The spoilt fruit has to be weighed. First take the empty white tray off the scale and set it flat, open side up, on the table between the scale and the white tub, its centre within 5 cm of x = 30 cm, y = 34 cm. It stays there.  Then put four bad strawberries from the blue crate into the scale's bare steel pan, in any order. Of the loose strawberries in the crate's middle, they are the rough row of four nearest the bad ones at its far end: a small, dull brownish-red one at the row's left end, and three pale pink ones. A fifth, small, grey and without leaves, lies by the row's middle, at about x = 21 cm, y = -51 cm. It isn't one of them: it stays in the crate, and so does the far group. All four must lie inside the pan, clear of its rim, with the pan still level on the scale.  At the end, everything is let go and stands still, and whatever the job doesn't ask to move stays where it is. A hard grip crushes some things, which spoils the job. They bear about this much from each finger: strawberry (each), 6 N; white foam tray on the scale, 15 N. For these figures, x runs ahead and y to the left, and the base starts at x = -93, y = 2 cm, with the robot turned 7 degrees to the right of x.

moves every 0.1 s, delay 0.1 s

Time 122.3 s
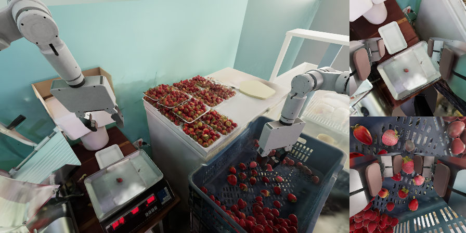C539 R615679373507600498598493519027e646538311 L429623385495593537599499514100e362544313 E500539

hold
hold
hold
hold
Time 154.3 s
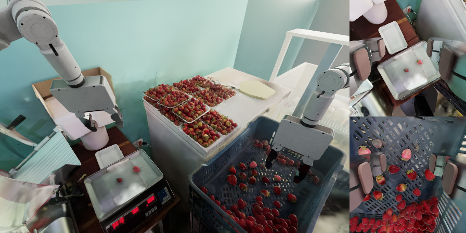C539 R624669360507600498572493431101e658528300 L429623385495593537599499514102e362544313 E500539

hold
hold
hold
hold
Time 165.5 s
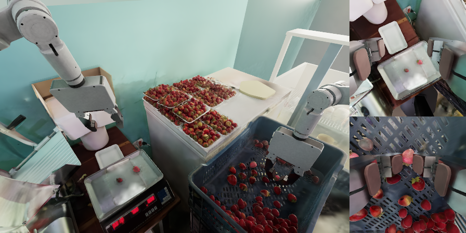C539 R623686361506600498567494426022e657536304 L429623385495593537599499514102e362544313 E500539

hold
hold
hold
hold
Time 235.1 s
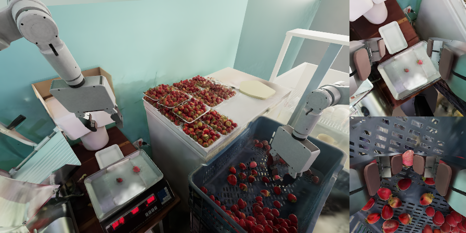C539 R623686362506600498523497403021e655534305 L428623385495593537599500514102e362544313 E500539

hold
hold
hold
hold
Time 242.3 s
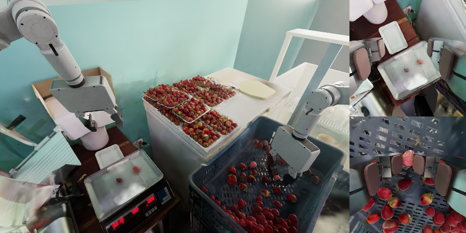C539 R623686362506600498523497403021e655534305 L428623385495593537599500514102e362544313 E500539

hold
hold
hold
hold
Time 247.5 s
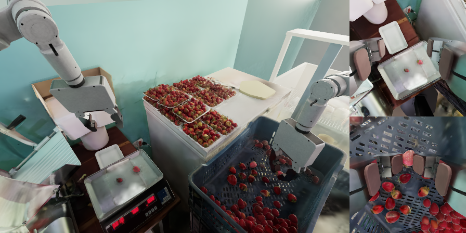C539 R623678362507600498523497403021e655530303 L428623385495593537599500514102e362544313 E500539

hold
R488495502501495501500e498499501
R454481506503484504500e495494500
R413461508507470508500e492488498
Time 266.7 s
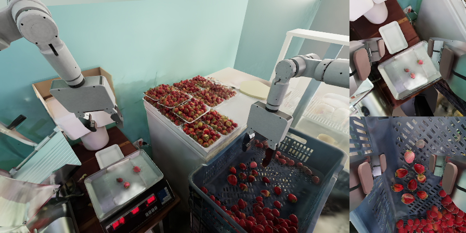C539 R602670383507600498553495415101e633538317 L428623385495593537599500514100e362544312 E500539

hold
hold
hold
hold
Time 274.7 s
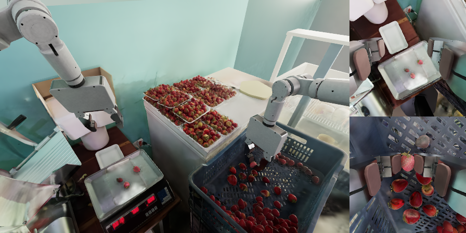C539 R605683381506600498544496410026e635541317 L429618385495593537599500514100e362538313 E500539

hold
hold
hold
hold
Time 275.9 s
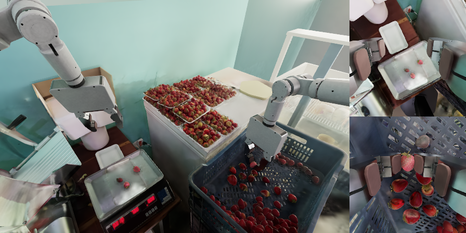C539 R605683381506600498544496410026e635541317 L429618385495593537599500514101e362538313 E500539

hold
hold
hold
hold
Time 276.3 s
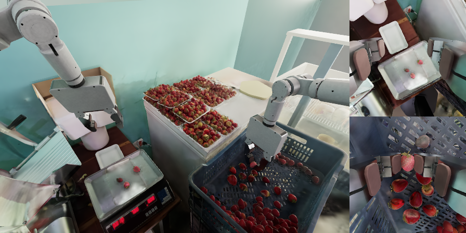C539 R605683381506600498544496410026e635541317 L429618385495593537599500514102e362538313 E500539

hold
hold
hold
hold
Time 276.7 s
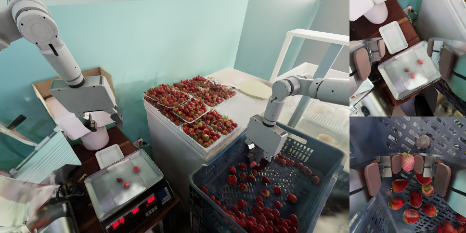C539 R605683381506600498544496410026e635541317 L429618385495593537599500514100e362538313 E500539

hold
hold
hold
R500499500
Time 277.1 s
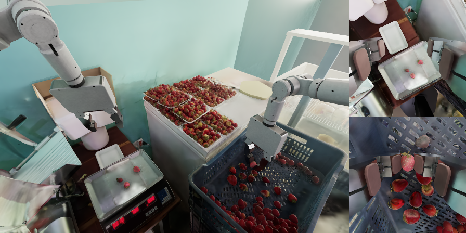C539 R605683381506600498544496410026e635541317 L429618385495593537599500514102e362538313 E500539

hold
hold
hold
hold
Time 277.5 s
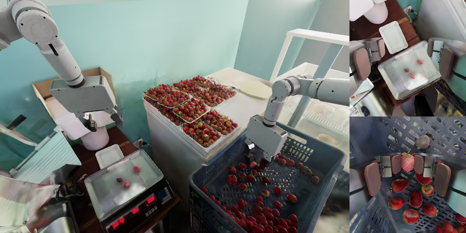C539 R605683381506600498544496410026e635541317 L429618385495593537599500514100e362538313 E500539

hold
hold
hold
hold
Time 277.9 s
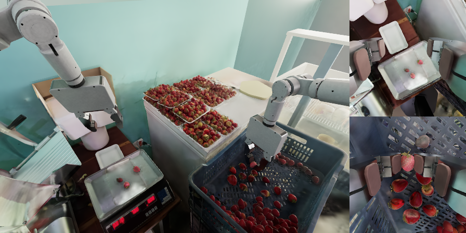C539 R605683381506600498544496410026e635541317 L429618385495593537599500514102e362538313 E500539

hold
hold
hold
hold
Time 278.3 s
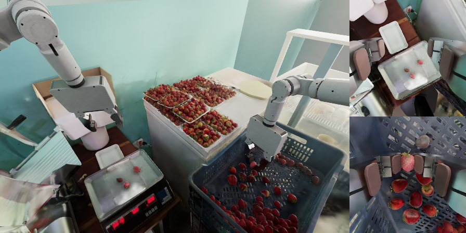C539 R605683381506600498544496410026e635541317 L429618385495593537599500514100e362538313 E500539

hold
hold
hold
hold
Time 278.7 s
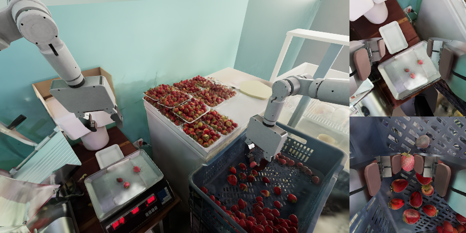C539 R605683381506600498544496410026e635541317 L429618385495593537599500514102e362538313 E500539

hold
hold
hold
hold
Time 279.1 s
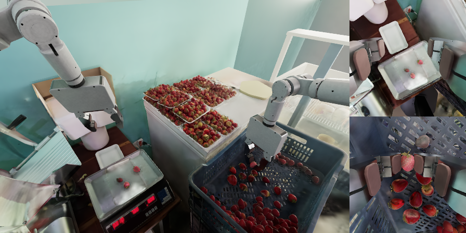C539 R605683381506600498544496410026e635541317 L429618385495593537599500514100e362538313 E500539

hold
hold
hold
hold
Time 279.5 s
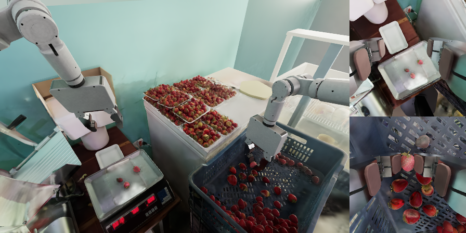C539 R605683381506600498544496410026e635541317 L429618385495593537599500514101e362538313 E500539

hold
hold
hold
hold
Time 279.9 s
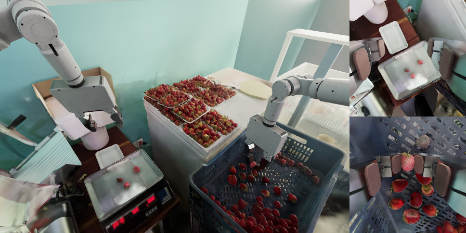C539 R605683381506600498544496410026e635541317 L429618385495593537599500514102e362538313 E500539

hold
hold
R500498500
R500496500
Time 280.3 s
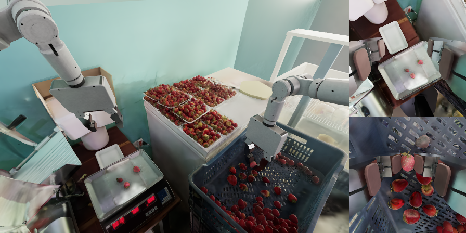C539 R605682381506600498544496410026e635541317 L429618385495593537599500514100e362538313 E500539

R500493500
R499490500
R499488501
R499486501
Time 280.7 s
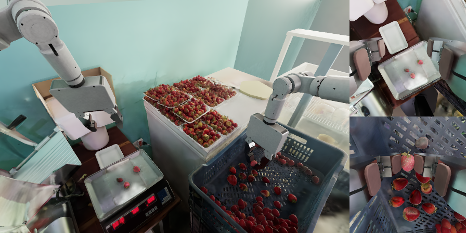C539 R605679381506600498544496410026e635539317 L429618385495593537599500514102e362538313 E500539

R500491500
R499492500
R499489500
R500492501
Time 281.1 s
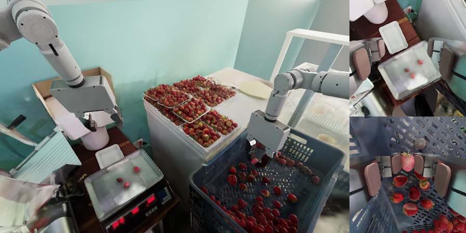C539 R605675381507600498544495410026e635537316 L429618385495593537599500514100e362538313 E500539

R500498501
hold
hold
hold
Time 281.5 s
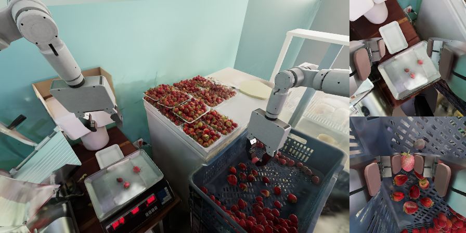C539 R605674381507600498544496410026e635536316 L429618385495593537599500514102e362538313 E500539

hold
hold
hold
hold
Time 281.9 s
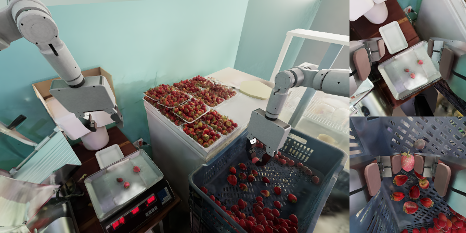C539 R605674381507600498544496410026e635536316 L429618385495593537599500514100e362538313 E500539

hold
hold
hold
hold
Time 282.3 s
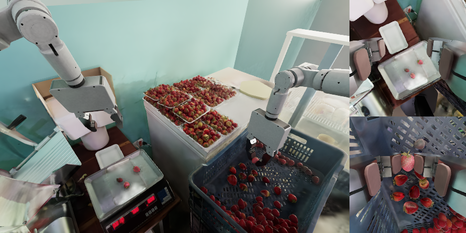C539 R605674381507600498544496410026e635536316 L429618385495593537599500514102e362538313 E500539

hold
hold
hold
hold
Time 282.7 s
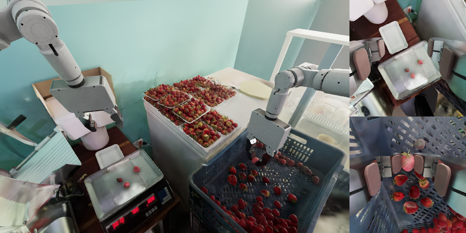C539 R605674381507600498544496410026e635536316 L429618385495593537599500514101e362538313 E500539

hold
hold
hold
hold
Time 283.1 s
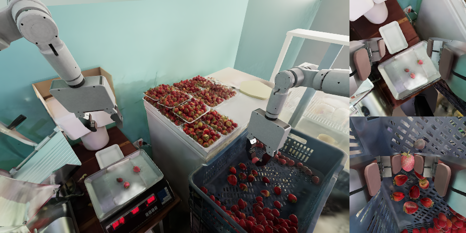C539 R605674381507600498544496410026e635536316 L429618385495593537599500514102e362538313 E500539

R497498499e501497499
R489493495501496501500e504494497
R478486490502492503500e510489493
R468479486502488505500e513485490
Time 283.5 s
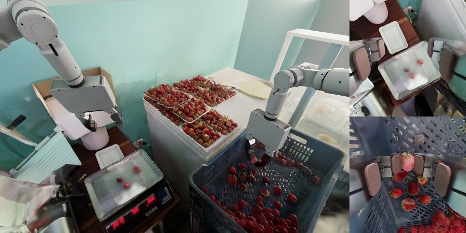C539 R600671378505600499549497413026e637533314 L429618385495593537599500514101e362538313 E500539

R461471483503484506500e515482487
R454465479505481507500e518479484
R451459475507479507500e520478481
R450453472508477506500e520478480
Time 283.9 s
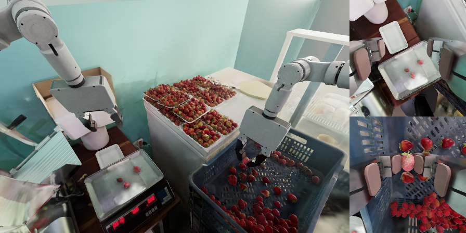C539 R582658369494600505571508430026e644526308 L429618385495593537599500514101e362538313 E500539

R451450470510476506500e520479479
R454450468511476505500e520480477
R459453466512477504500e519482477
R465457469513478504500e518485477
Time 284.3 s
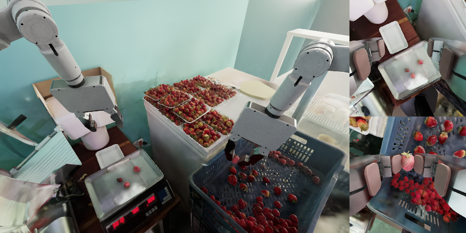C539 R562638355483597517589522461026e652518300 L429618385495593537599500514102e362538313 E500539

R473462471512480502500e516488479
R480470475510484501500e512490484
R485478481508489501500e509493487
R492487489505493501500e506496492
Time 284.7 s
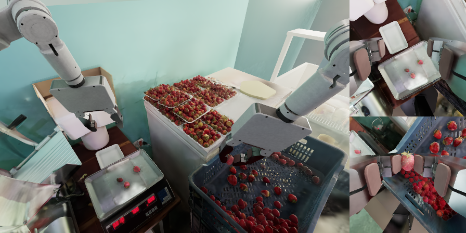C539 R553625345476593526595528487026e657514293 L429618385495593537599500514101e362538313 E500539

R497495496502497500500e502499497
hold
hold
hold
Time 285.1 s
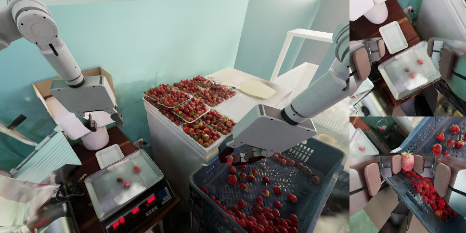C539 R552624345475593527595529490026e658513291 L429618385495593537599500514102e362538313 E500539

hold
hold
hold
hold
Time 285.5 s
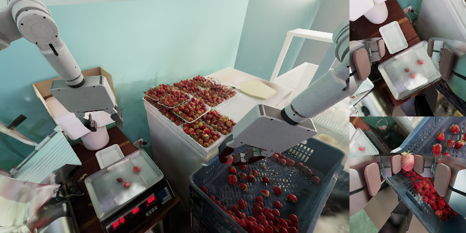C539 R552624345475593527595529490026e658513291 L429618385495593537599500514100e362538313 E500539

hold
hold
hold
hold
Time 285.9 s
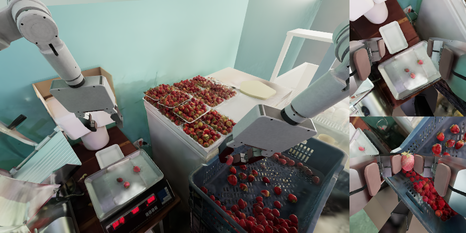C539 R552624345475593527595529490026e658513291 L429618385495593537599500514102e362538313 E500539

hold
hold
R498501503e498501502
R492503511501497499500e490501509
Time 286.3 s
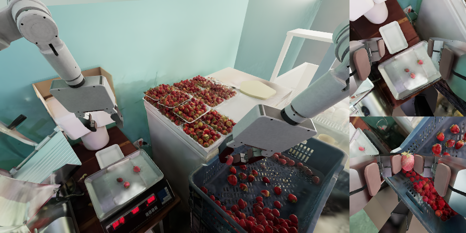C539 R552624345475593527595529490026e656513293 L429618385495593537599500514100e362538314 E500539

R483506521502493497500e480503518
R474511530503491496500e468506527
R463516536503488495500e459511533
R454522538504486495500e450516537
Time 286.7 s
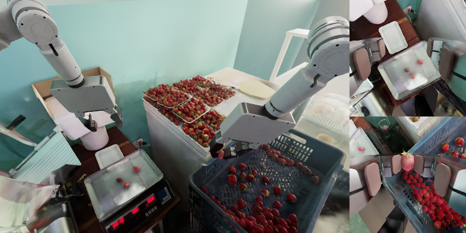C539 R541633358476593528597523505026e644522304 L428623385495593537599500514102e362544312 E500539

R445528537504484495500e443522537
R438534534504482494500e435528535
R431539528504482494500e429533531
R426543519504481494500e426538524
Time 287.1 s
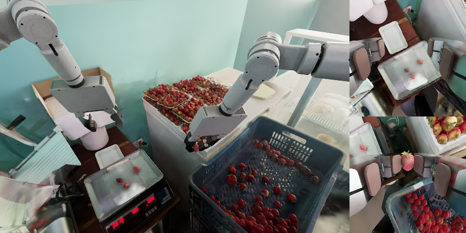C539 R517646374477593529594514531026e619532317 L428623385495593537599500515101e362544312 E500539

R424547510503481495500e425542517
R424548499502481495500e427543508
R428547490502482495500e430542500
R432545482501484496500e436539493
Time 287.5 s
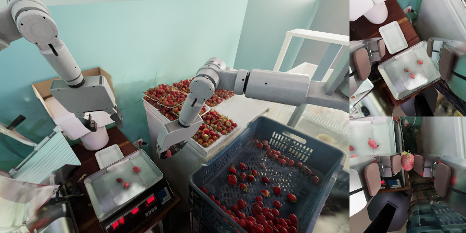C539 R486665376476593527582505557026e591548321 L428623385495593537599500515101e362544312 E500539

R440540478501485497500e444534489
R448534475501487498500e453529486
R459527476500490498500e462523486
R471520480500493498500e472516488
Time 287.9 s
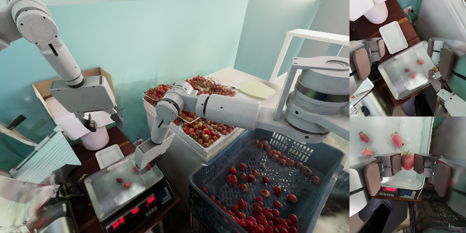C539 R465678368475594524570500572026e571562318 L428623385495593537599500515101e362544312 E500539

R482514486500496500500e483504492 Le499498500
R490506491e491482496 Le499494501
R499502499e493472497 L501497500e498490500
Re493471497 L500496500e498488500
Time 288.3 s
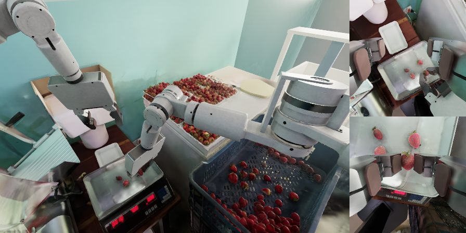C538 R457676364475594523568500573026e563565314 L426618386496593537599499513101e359540314 E500539

Re493470497 L500497500e497489500
Re493470497 Le497489500
Re493470497 Le497489500
Re493470497 Le496489500
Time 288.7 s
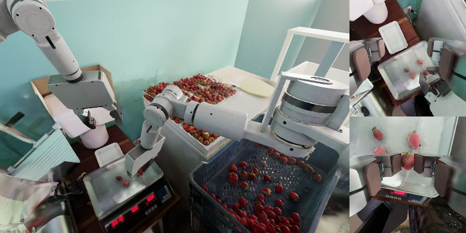C538 R457676364475594523568500573026e563565314 L426617386496593537599499513102e359540314 E500539

Re493470497 Le496490500
Re493470497 Le496490500
Re493470497 Le496489500
Re493470497 Le496489500
